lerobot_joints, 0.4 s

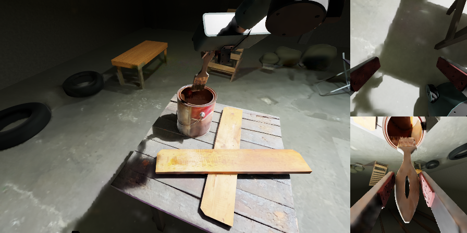R joints 53 85 159 72 77 -53 65, 801 -110 393, 72 17 -67, -22 98 1, 35. L joints -84 -89 105 -104 19 46 -21, 467 410 -307, 44 1 -90, -2 -100 -2, 86. Base. Camera 346 -2 553, 74 -1 -67, 0 -100 0
{"right_j1.pos": 53.5, "right_j2.pos": 85.0, "right_j3.pos": 158.8, "right_j4.pos": 71.8, "right_j5.pos": 76.9, "right_j6.pos": -52.8, "right_j7.pos": 65.5, "right_grip.pos": 40, "left_j1.pos": -83.7, "left_j2.pos": -89.0, "left_j3.pos": 105.5, "left_j4.pos": -103.9, "left_j5.pos": 18.9, "left_j6.pos": 45.5, "left_j7.pos": -20.6, "left_grip.pos": 100, "forward.pos": 0.0, "left.pos": 0.0, "turn_left.pos": 0.0}

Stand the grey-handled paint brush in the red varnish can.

{"right_j1.pos": 52.9, "right_j2.pos": 85.1, "right_j3.pos": 158.5, "right_j4.pos": 71.4, "right_j5.pos": 76.4, "right_j6.pos": -52.4, "right_j7.pos": 65.5, "right_grip.pos": 0, "left_j1.pos": -83.7, "left_j2.pos": -89.0, "left_j3.pos": 105.5, "left_j4.pos": -103.9, "left_j5.pos": 18.9, "left_j6.pos": 45.5, "left_j7.pos": -20.6, "left_grip.pos": 100, "forward.pos": 0.9, "left.pos": -0.4, "turn_left.pos": 0.1}
